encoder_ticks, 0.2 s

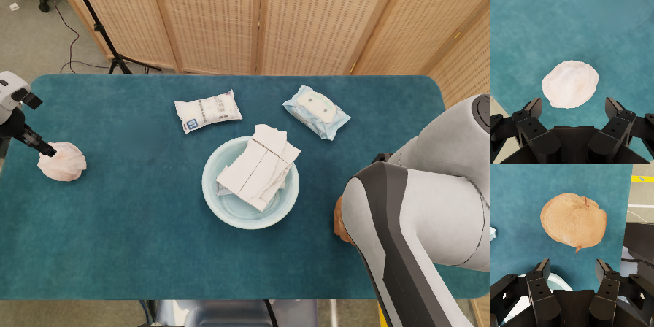R joints -14 -28 12 -149 6 121 34, 388 -261 274, 0 -1 -100, -100 -7 0, 59. L joints 31 16 -3 -118 1 134 13, 522 523 160, 0 0 -100, -51 -86 0, 83. Camera 229 -11 849, 36 1 -93, 6 -100 1
1883,1733,2190,356,2119,3428,2439,59,2396,2231,2012,708,2063,3573,2191,83

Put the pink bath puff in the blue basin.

1883,1733,2190,356,2119,3428,2439,59,2401,2242,2015,724,2062,3567,2200,84
